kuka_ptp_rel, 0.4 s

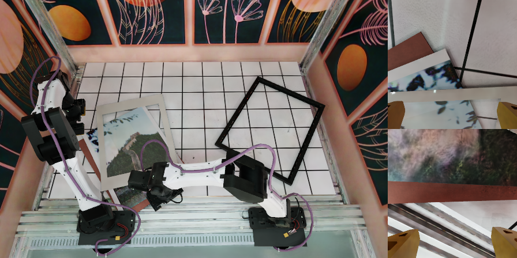R joints 82 122 91 -58 1 43, 76 94 27, 3 2 -100, 59 -81 1, 62. L joints 20 118 98 -70 1 -79, 370 439 84, 0 -1 -100, 99 15 0, 79. Camera -165 1 948, 50 -1 -87, -2 -100 0

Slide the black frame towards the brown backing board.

R: PTP_REL {A1 -0.48, A2 0.91, A3 0.69, A4 0.65, A5 0.52, A6 -0.86}
R: GRIP(61.4)
L: GRIP(80.0)
